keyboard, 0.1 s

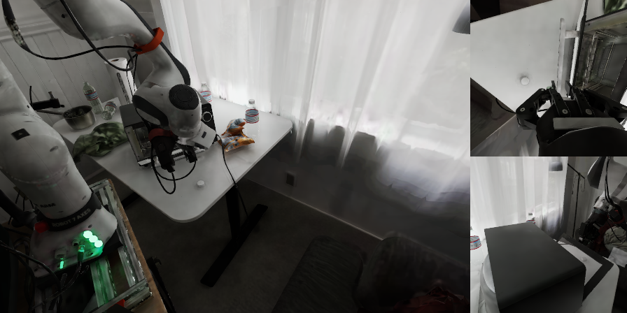R -212 511 665, -24 85 46, -39 -52 76, 30. Camera 632, -4 63 78, 100 6 0

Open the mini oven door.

> d2 f7 s3 i2 j1 x1
